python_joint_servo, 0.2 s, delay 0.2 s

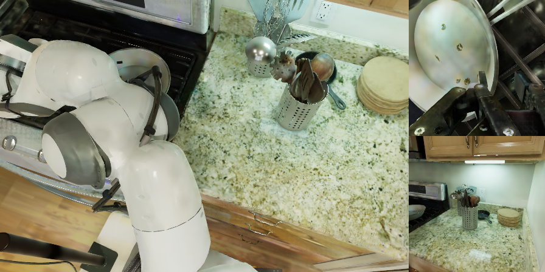R joints 38 48 35 -81 -55 103 41, 405 559 107, 36 -33 -87, -64 59 -49, 38. Camera 43 -2 964, 39 16 -91, 39 -92 0
arm.servo_j([0.665, 0.846, 0.615, -1.415, -0.967, 1.793, 0.722])
arm.gripper.move(0.038)

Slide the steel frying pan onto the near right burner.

arm.servo_j([0.643, 0.859, 0.600, -1.455, -0.996, 1.850, 0.723])
